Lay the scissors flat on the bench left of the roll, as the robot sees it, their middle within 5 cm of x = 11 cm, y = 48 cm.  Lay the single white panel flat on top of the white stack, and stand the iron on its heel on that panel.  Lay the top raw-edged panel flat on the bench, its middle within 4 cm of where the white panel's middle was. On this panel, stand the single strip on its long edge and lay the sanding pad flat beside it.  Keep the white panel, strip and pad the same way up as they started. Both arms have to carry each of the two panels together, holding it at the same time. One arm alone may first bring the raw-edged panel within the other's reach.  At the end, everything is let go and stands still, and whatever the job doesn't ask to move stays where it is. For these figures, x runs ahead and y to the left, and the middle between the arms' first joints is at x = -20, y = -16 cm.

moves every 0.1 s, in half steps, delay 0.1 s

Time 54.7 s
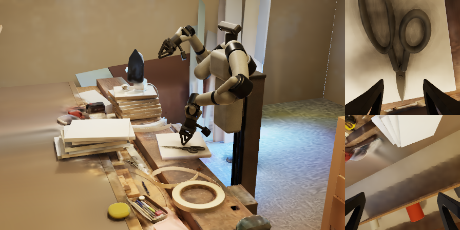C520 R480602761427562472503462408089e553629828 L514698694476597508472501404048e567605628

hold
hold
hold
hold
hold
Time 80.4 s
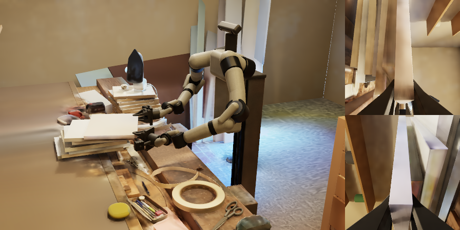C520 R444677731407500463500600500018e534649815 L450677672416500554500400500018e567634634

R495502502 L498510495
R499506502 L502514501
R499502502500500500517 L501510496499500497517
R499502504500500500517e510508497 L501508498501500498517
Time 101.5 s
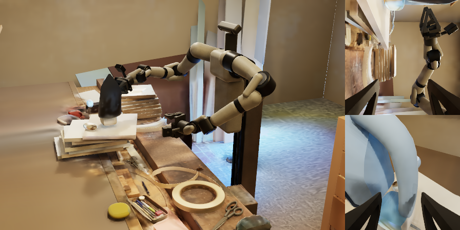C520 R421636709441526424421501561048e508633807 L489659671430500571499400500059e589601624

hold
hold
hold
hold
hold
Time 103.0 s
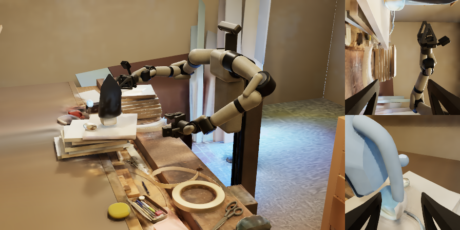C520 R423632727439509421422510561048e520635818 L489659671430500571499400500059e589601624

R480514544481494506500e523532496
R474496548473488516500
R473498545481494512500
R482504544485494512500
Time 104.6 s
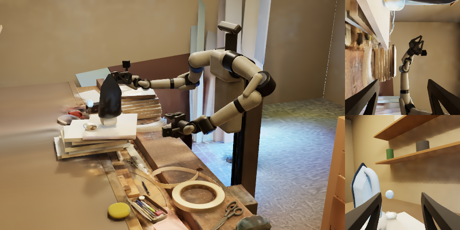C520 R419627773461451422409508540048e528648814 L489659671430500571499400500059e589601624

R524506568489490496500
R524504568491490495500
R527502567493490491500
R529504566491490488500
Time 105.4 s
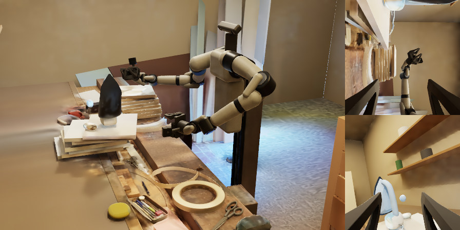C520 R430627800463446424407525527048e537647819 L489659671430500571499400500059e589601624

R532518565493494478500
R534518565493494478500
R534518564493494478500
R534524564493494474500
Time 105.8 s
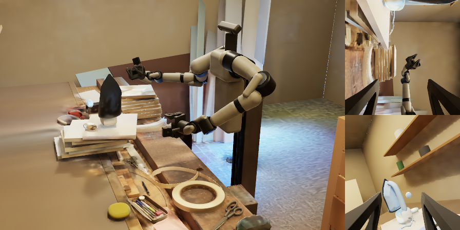C520 R436629813458448425411540522048e542645822 L489659671430500571499400500059e589601624

R535524562493496472500
R532524558494498475500
R533528555493500474500
R536530558491500471500
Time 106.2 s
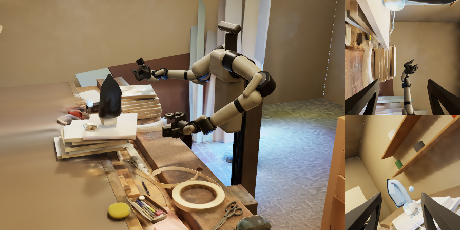C520 R442633825451453427420557518048e547643824 L489659671430500571499400500059e589601624

R533526550494502475500
R533528548494504475500
R537530552496506471500
R530530547496506475500
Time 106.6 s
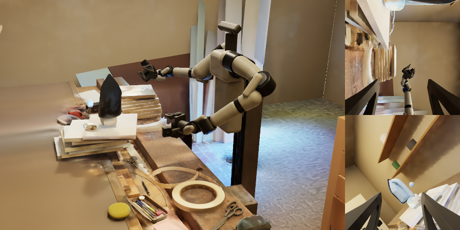C520 R449638835441460430432571516048e551642825 L489659671430500571499400500059e589601624

R532534548497510473500e516514491
R536534547496512471500e517520487
R530524545497514480500
R531532543493516478500
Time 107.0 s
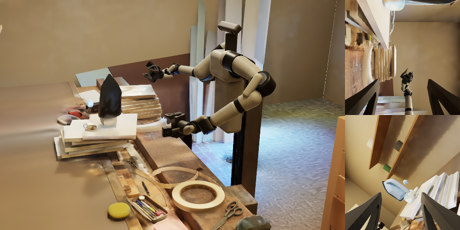C520 R455642843431468435445582518048e555643825 L489659671430500571499400500059e589601624

R538540548493520472500
R532530541492516480500
R532536540492516480500e508526479
R537538543491520478500e505530474
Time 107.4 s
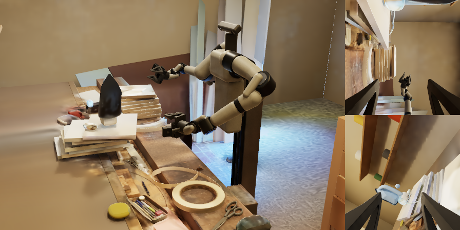C520 R461649850421479443462590519048e559645823 L489659671430500571499400500059e589601624

R528526540493520485500
R528536534489518483500
R531542539489520479500
R527534536491516484500
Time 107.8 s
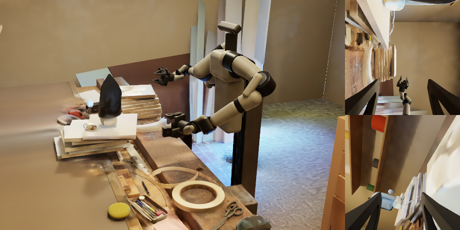C520 R468657859410490457480596519048e559650819 L489659671430500571499400500059e589601624

R523544532488516485500
R521552531485518482500
R518544528486516486500
R511540521486512491495
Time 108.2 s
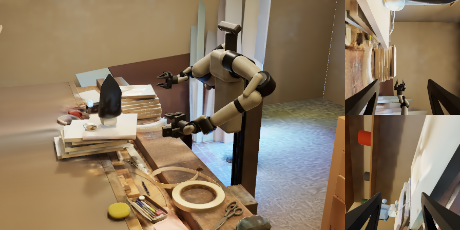C520 R472666864406498466493599514048e559651818 L489659671430500571499400500059e589601624

R504538518488508493495
R503536516488506493500e500492511
R503532514489504494500e504490512
R505522515493504495500
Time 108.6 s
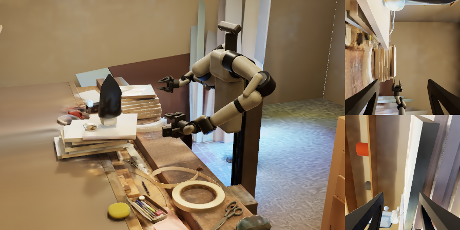C520 R473671867405498470497600505044e557651818 L489659671430500571499400500059e589601624

R504522512495504496500
R502520507494502498500
R499514508494502498500
R499514508
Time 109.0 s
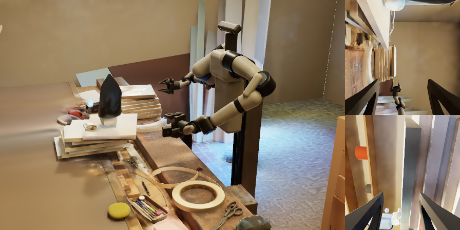C520 R474675869404499472499600502044e557650819 L489659671430500571499400500059e589601624

R499516508494500498500
R499516508
R502512507
R503508503
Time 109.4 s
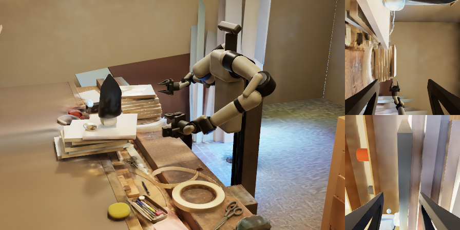C520 R473676870404498472499600499044e555648821 L489659671430500571499400500059e589601624

R502506501
R502508501
R502508501
R502506501
hold
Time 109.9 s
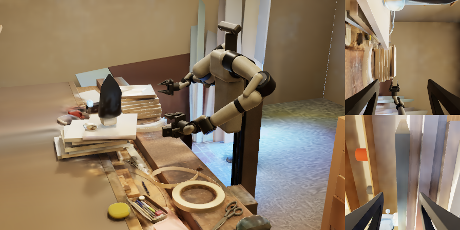C520 R473677870404499472499600499044e554648821 L489659671430500571499400500059e589601624

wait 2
R476500502498500499491
R454500503498502499491
R443490498501500503492
R444482495
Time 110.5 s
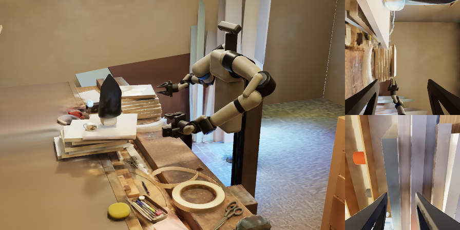C520 R468679870404500473500600499034e550647821 L489659671430500571499400500059e589601624

R456490492
R465496491
R479498494500500500468
R492498497498500499468
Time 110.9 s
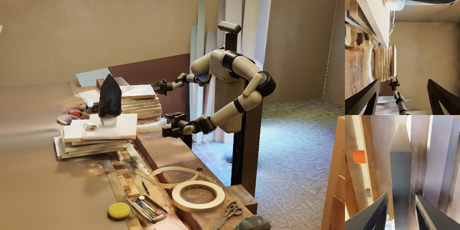C520 R461677869404499472499600500019e545646822 L489659671430500571499400500059e589601624

R500500500498500499481
R500500500500500500482
R499500502500502500482
R500500500500502500482
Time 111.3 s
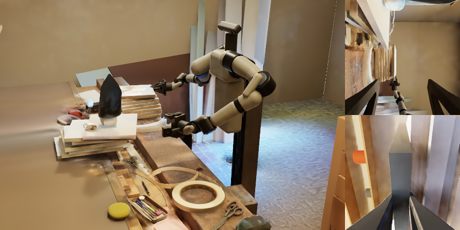C520 R461677869404500472500600499018e545646821 L489659671430500571499400500059e589601624

R511502500
R523502500500504500490
R527500501e539518491
R521504501e531512496
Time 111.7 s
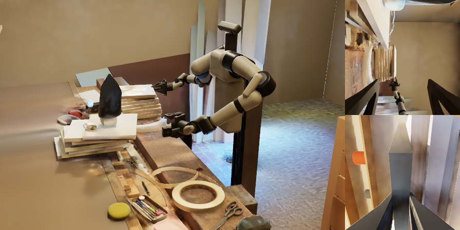C520 R463677869403500474500600499018e547648820 L489659671430500571499400500059e589601624

R517502500500502500490
R515498499
R519502501500504500490
R519500501
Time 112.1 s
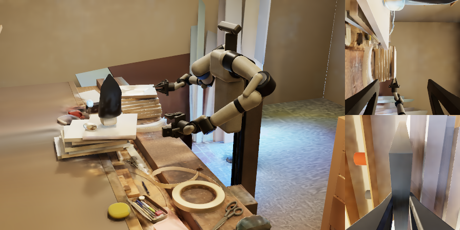C520 R465677869403500475500600500018e551650819 L489659671430500571499400500059e589601624

R521502501498504499490
R517502500
R511502500500502500515
R506502500500500500515
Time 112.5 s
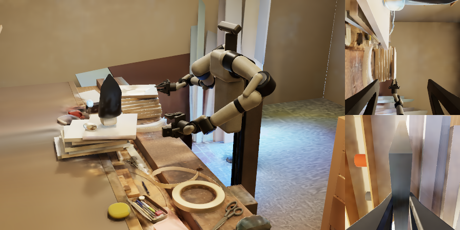C520 R468677869403500477500600499018e553651818 L489659671430500571499400500059e589601624

R504500499500500500514
R502496501
R500496500
hold
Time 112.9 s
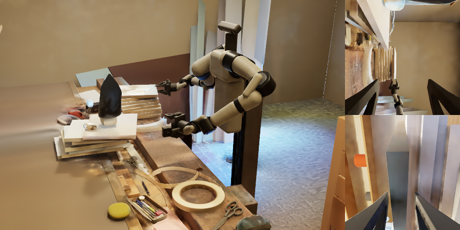C520 R468678869403500477500600499032e553651818 L489659671430500571499400500059e589601624

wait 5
R489498494500496500500
R480500486500490500500
R470500483500488500500
R471502485501488498500
R483502494501494498468
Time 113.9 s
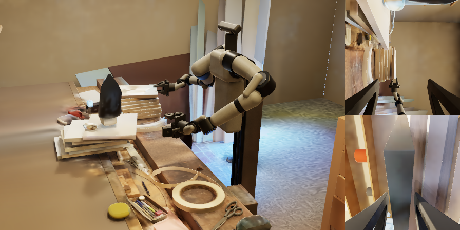C520 R464678866405499470500600498032e551649820 L489659671430500571499400500059e589601624

R492500499503498499468
R497504501501500498481
R499504502500500500482
R499502502500502500482
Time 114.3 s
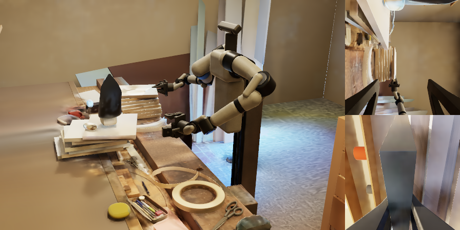C520 R463677866405499469499600499018e550648821 L489659671430500571499400500059e589601624

R499502502500502500482
R497490501500500500490 L502504529
R496478501501498504490 L505510557500498500500
R479458492502492505490 L507510579500498500500
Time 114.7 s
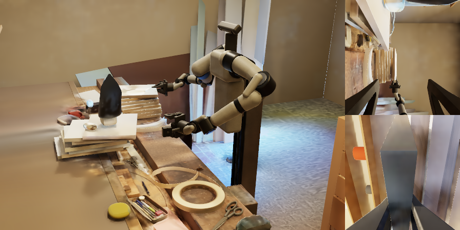C520 R463677866405500469500600499018e549647822 L489659675429500570500400501059e589602624

R464440487504486506490 L504506578501498503500
R448430474507476505490e468450531 L503506573
R436426464506472506490e453436534 L503504573499498502500
R437424458502470505490 L505504574
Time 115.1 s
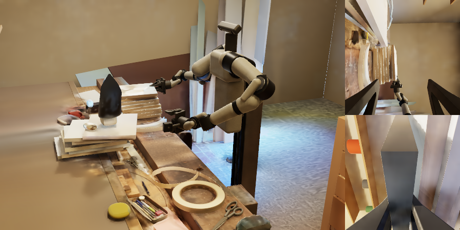C520 R457673862410506457505600503018e544640825 L489660689427499569502400501059e588607625

R440426455498472506490 L504504576501498503500
R441428446498470506490 L504504576501496503500
R439424439495470509490 L504504576
R443422435493470508490 L504500576502498501500
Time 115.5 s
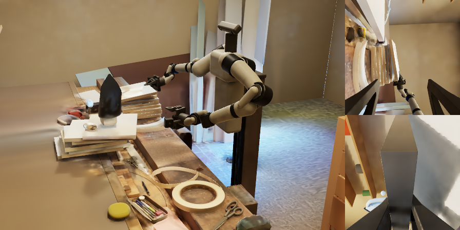C520 R450670852421511440511599505018e534629828 L490660704426498567504400501059e586615626

R446422433493472508490 L501500573501496503500
R451428431492474510490 L504500576e473546516
R453430425490474509490 L504500576501498503500e470546519
R457432425488476510490 L500498575
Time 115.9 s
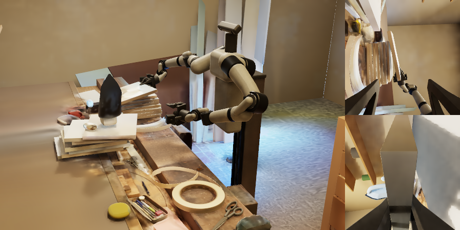C520 R445666840433513427515599505018e525620828 L491661719425497566505400500059e582625629

R462432424490476511490 L494498568498496506500
R466430419484478513490 L501502573
R473440418483480511490 L504506576502496501500
R482452421486482510490 L501502573
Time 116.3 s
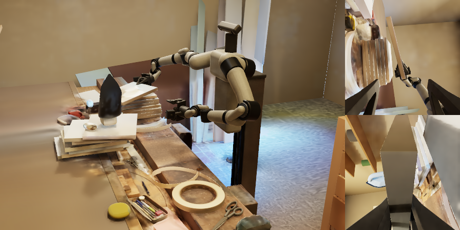C520 R441662825446511417514599504018e521614827 L490660732423495564509400502059e576635635

R489454426488482510490e498468506 L502502575501498503500e466554545
R498460425487484512490e489450500 L503502573
R500464423489484513490 L502502575499496502500
R497448420490486522490e483416489 L501498573
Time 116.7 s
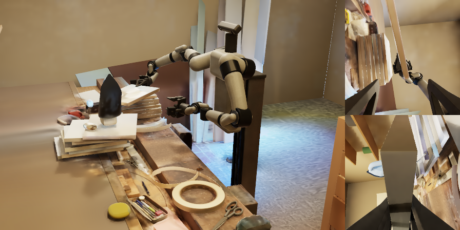C520 R445665813456510411515599504019e520608827 L490660746422494562511401503059e571646644

R488428415485486529490 L504502576502498501500
R483436453488494521490 L501500545
R494458464489496517490 L500500540502498501500
R500468464489498519490 L502502541499496502500
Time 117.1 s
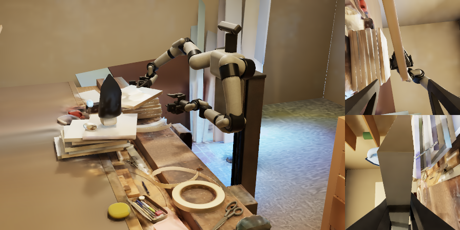C520 R446661801462503407503600502019e519598825 L490660757421492561512401503059e566654654

R501466458489496519490 L506504549
R487456472488500517490 L504500529
R483454481488502517490 L499502519
R489460483490500516490 L501504522
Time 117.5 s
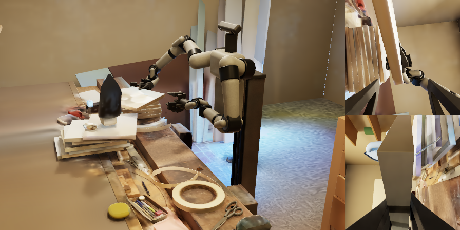C520 R448661798463500407496600501019e519595825 L490660763421491560513401503059e564657659

R494466481491500514490 L504504525
R492464482491500514490e510496502 L503500520500498500500
R489462483489500513490e509498503 L502504518
R480458478490500516490 L502506518
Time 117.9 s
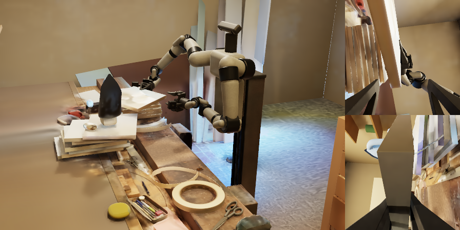C520 R450662797464500407494600502019e520594825 L490660766420491560513401503059e563658662

R482458479488500515490 L503504516
R487464483489500513490 L503502516
R490468488490500509490 L503504510
R489466490491500507490 L504504506e492498504
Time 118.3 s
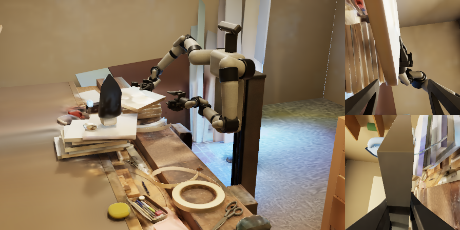C520 R450661794464497407490600501019e520594825 L490660769420491560513401503059e563659664

R486464493491500507490 L502504501e494496500
R486464493491502507490 L503504503
R486464493490502509490
R484464492490500509490
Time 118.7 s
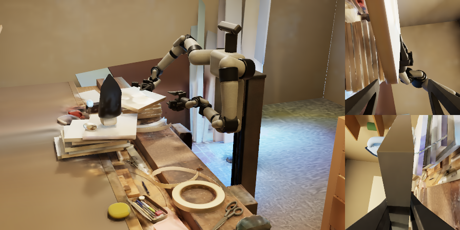C520 R450661794464496407490599500019e520594825 L491661769420491560513401503059e562659664

R488470493492500505490
R492484497
hold
hold
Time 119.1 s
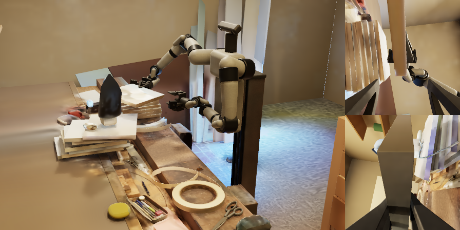C520 R448657794464493407487599497019e520593825 L491661769420492560513401503059e562659665

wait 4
L483502511499500502493
L466504524499500502493
L455498530500500500492
L460490534
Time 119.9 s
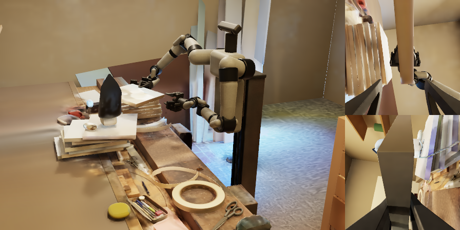C520 R448657794464492407487599497019e520593825 L485662772420492559513401504051e559660668

L464490536
L463494531
L480496520502500501460
L495498509502500501460
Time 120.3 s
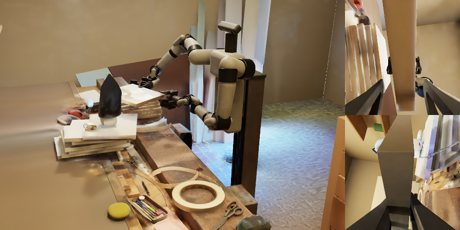C520 R448657794464492407487599497019e520593825 L478660778420491559514401503035e555660674

L503500503500500500466
L504500501500502500482
L502500501500502500482
L501500503500500500482
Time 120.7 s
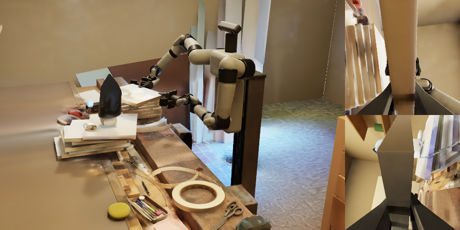C520 R448657794464492407487599496019e520593825 L478660778420491559513401503020e555661674

R504510484503498499490 L508508490501498498490
R507518469505496498490 L513514477503496497490
R517528449506492496490 L521526459506494496490
R520530439508490496490 L527530450506492496490
R526532435505492498490 L529530443505494498490e535496455
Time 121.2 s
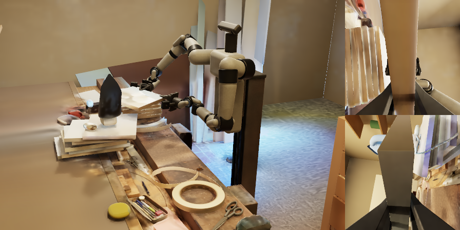C520 R451661786467496406489599499019e521593825 L481664772417492556510401500019e560661670

R527532437505494498490 L531530443503496499490e534492453
R531530439 L533530444
R531526437 L536528441
R538526442499500502490 L540526442
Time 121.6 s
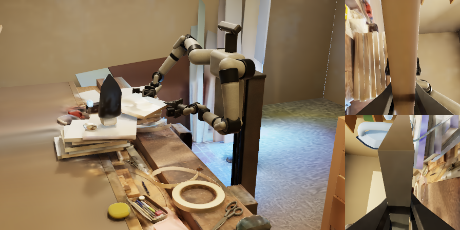C520 R457667774469497405490600500019e521594825 L488670760416491554509400499019e567659661

R541524445 L542524443495502502490
R544522450497504503490 L544520444494506504490
R546522451494506504490 L546520444492508504490
R552522455492508504490 L551520448492510504490
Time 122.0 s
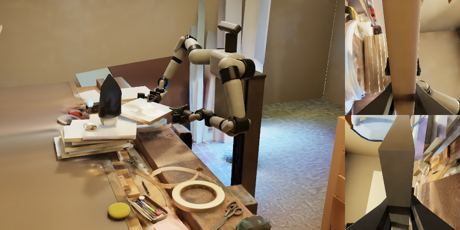C520 R465671764466493406488599497019e522595826 L496675749417491556512401502019e574653651

R554520458494508504490 L551516448492512504490
R557516461494510504490 L553512449490514505490
R561514462492512505490 L555510450490516505490
R564514466492514505490 L558508453489518507490
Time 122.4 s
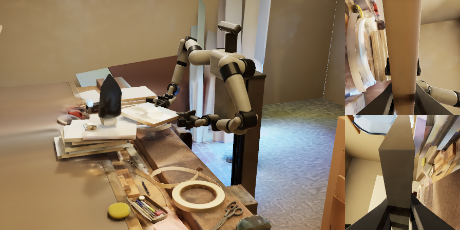C520 R476674756459487410485599492019e523598826 L505678739423493563514401507019e579643641

R565512466492514505490 L558508453491518507490
R567512469494514506490 L560506454492518505490
R569512470494514504490 L561506456492518505490
R570512472494514504490 L560506458492520504490
